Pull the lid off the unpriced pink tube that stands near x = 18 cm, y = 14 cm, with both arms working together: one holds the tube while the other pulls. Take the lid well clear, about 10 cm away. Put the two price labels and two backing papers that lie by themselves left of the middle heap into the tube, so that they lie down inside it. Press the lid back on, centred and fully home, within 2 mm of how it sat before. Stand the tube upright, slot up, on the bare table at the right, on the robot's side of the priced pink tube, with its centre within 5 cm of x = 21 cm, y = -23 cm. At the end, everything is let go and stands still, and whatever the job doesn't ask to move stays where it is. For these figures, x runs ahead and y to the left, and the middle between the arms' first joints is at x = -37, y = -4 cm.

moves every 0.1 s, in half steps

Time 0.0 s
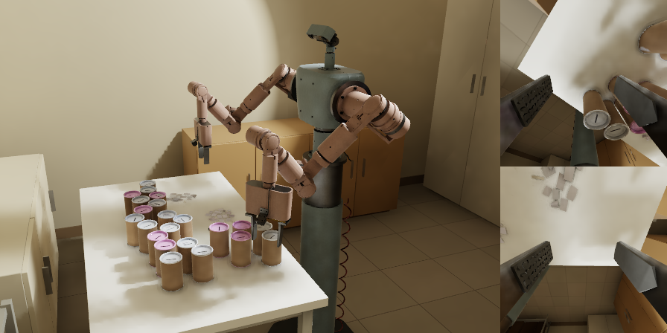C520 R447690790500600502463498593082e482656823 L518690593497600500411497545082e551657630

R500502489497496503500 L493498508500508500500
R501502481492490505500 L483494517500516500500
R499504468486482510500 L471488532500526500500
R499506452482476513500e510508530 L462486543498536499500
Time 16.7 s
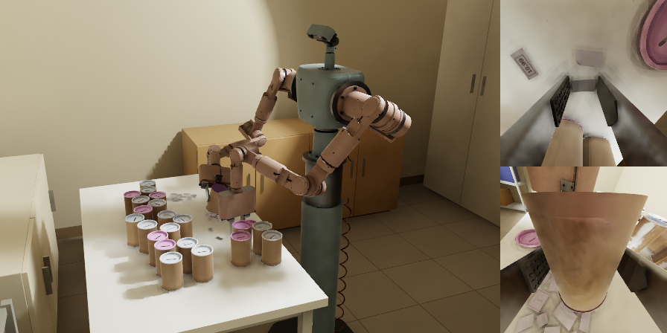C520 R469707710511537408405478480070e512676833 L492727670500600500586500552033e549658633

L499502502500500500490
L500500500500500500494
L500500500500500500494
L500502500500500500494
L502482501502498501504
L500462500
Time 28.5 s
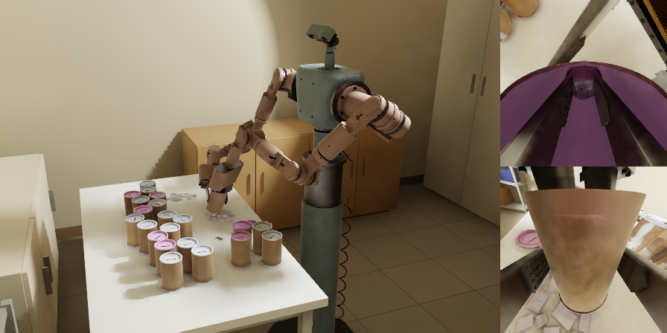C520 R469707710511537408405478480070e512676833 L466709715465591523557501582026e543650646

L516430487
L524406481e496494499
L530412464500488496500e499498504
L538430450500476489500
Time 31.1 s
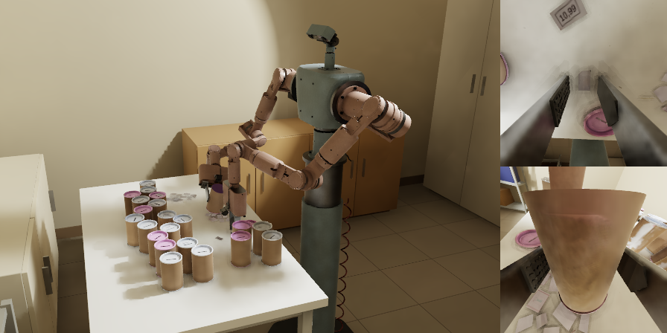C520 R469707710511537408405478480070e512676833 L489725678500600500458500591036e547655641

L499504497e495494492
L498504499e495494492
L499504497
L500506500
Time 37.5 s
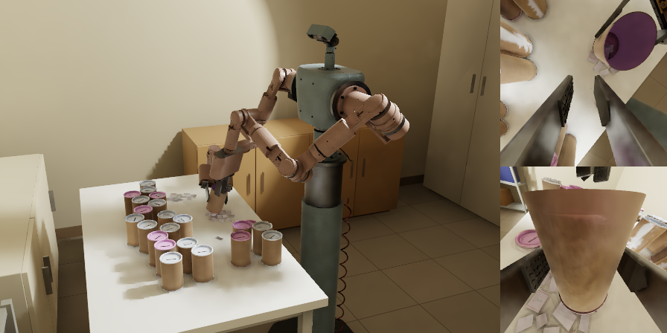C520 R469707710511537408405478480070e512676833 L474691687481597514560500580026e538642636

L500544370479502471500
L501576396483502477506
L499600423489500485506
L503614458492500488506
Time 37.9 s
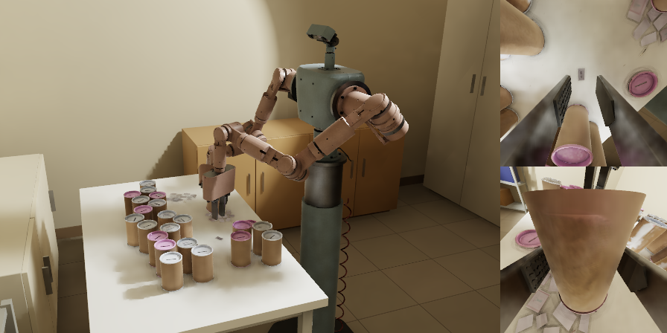C520 R469707710511537408405478480070e512676833 L473708667496600503561500579033e537639631

L505614487493500491504
L503584497496500494500
L502556501498500495500
L502526501
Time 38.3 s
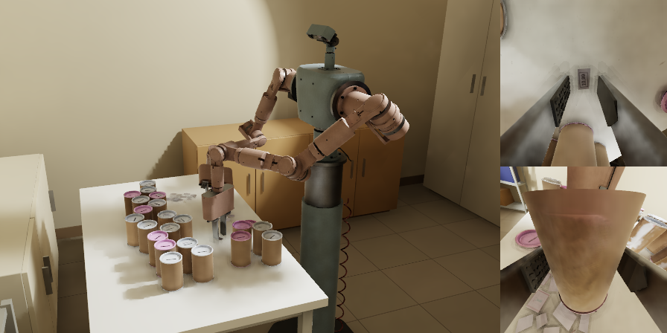C520 R469707710511537408405478480070e512676833 L474724666501600501561499579035e537641635

L501504503
hold
hold
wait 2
L499504497
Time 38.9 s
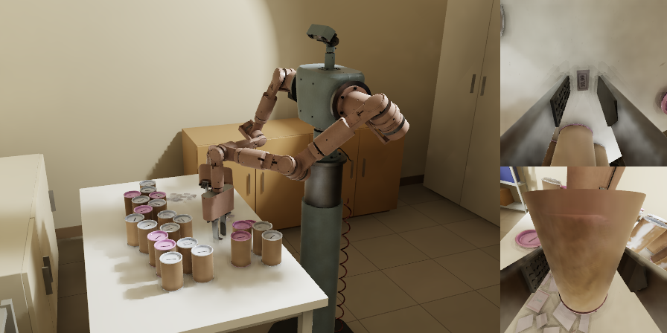C520 R469707710511537408405478480070e512676833 L474725666501600501561499579035e537641636

L498504499
L500504500499502502500
L500504500
L501506498
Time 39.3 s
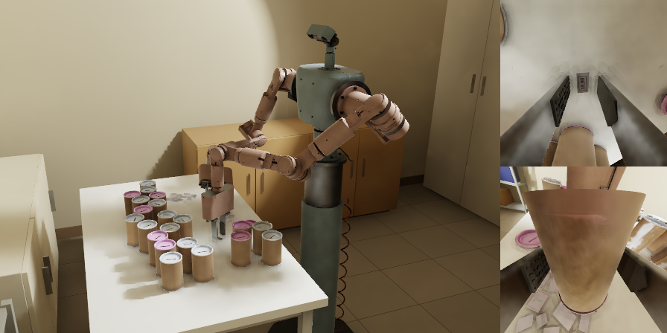C520 R469707710511537408405478480070e512676833 L474725667499600500562500578035e537641636

L501506498
L500504500
L500504500
L500504500
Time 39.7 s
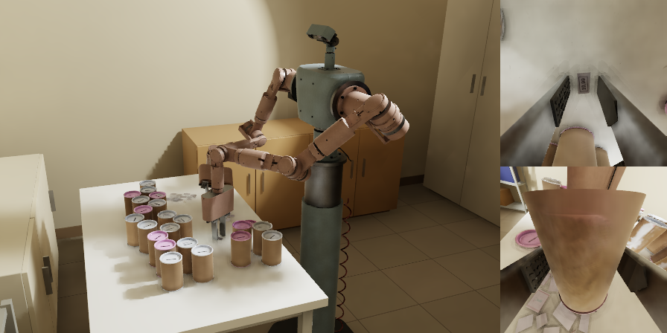C520 R469707710511537408405478480070e512676833 L474726667499600500562500579035e537641636

L500504500
L500504500
L500506500
L500506500
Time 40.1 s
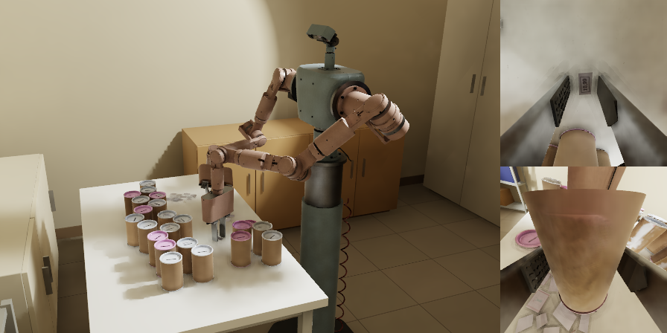C520 R469707710511537408405478480070e512676833 L474727666500600500562500579035e537641636

L500504500
L501504498
L502506501
L500500500
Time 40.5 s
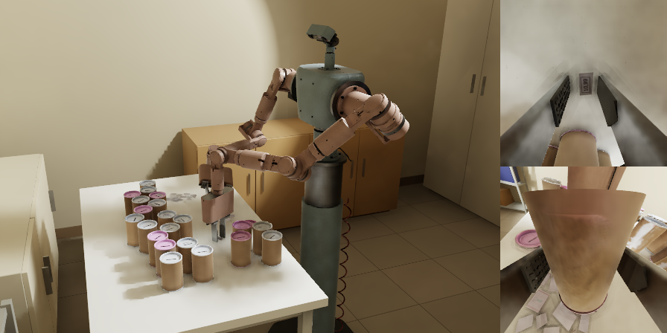C520 R469707710511537408405478480070e512676833 L474727666499600500562500578035e538641636

L500500500
L502500501
L502498501
hold
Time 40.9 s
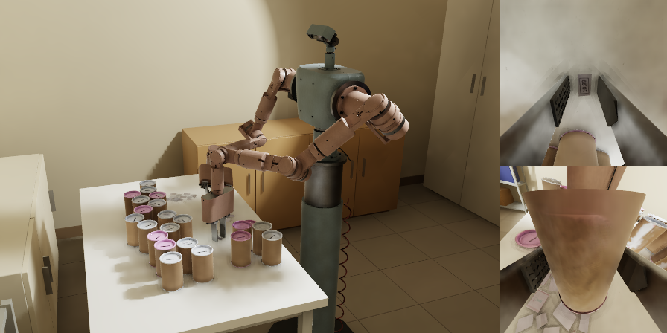C520 R469707710511537408405478480070e512676833 L473727666499600500562500578035e538641636

L500502500500500500475
L500504500500500500475
L502502501500500500490
L502500501500500500494
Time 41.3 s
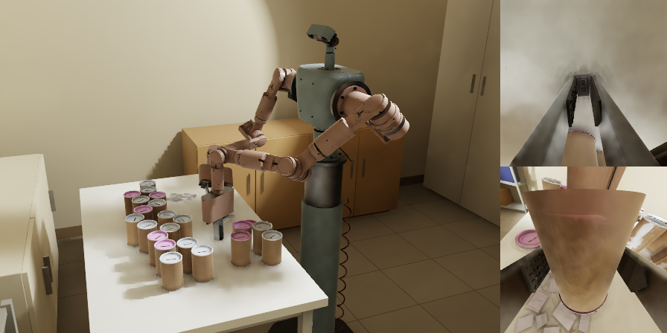C520 R469707710511537408405478480070e512676833 L474727667499600500562501578016e538642636

L500500500500500500495
L500502500500500500495
L500500500500500500504
L500480500
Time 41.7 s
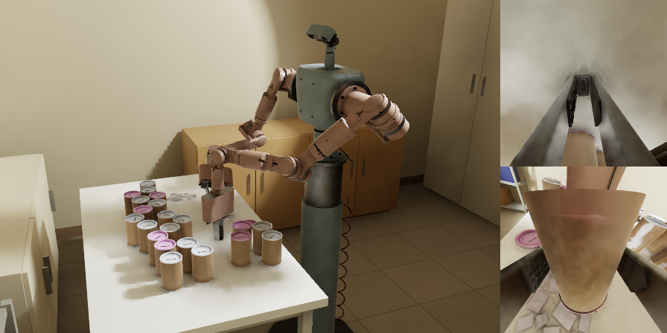C520 R469707710511537408405478480070e512676833 L474727667499600500562501578016e538642635

L500460500501500503500
L498424499504500506500
L498394499506498507500
L497382520505498508500
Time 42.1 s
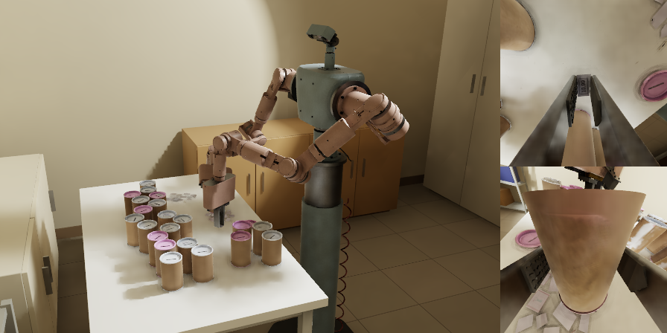C520 R469707710511537408405478480070e512676833 L474710667496600503561501579016e538641631

L496378544507500509500
L500404579514498518500
L497428610519496529500
L500454626520498527500
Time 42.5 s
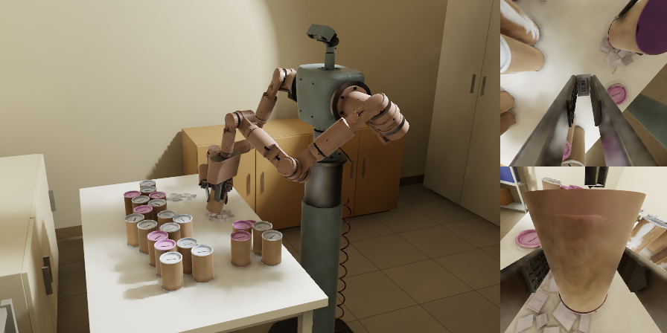C520 R469707710511537408405478480070e512676833 L473691684481597513558501581016e538641634

L502470631519498524500
L500488624517498523500
L497500614516500521500
L489536575509500510500
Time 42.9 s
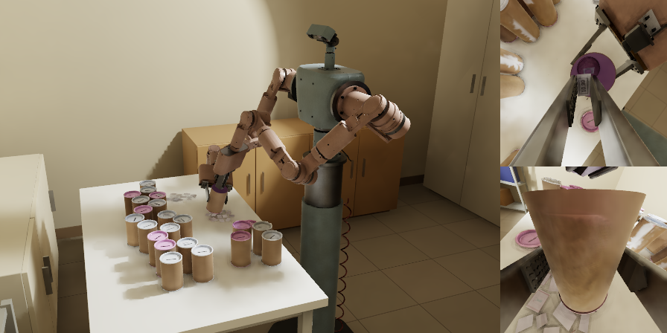C520 R469707710511537408405478480070e512676833 L472689706466591522557501582016e541648642

L483568539
L479580522
L479584516
L483564511
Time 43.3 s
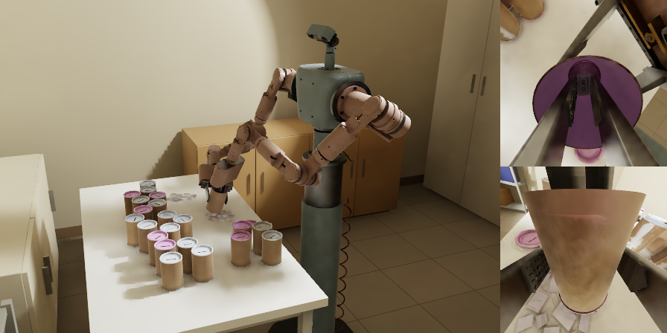C520 R469707710511537408405478480070e512676833 L468706713466591524556500583016e544651646

L488546508
L494524504500500500514
L499506502500500500511
hold
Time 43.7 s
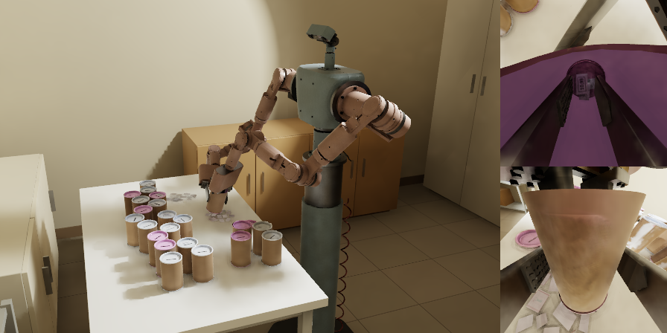C520 R469707710511537408405478480070e512676833 L466710714465591523556500583028e544651646

hold
hold
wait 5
L504484495
L509466493
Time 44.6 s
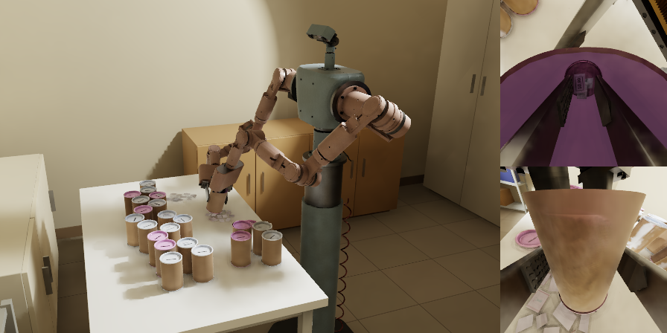C520 R469707710511537408405478480070e512676833 L467708715465591524557500582027e544651646

L517440489
L521418484e498496499
L538412474497500497500e496494500
L554418465494500493500
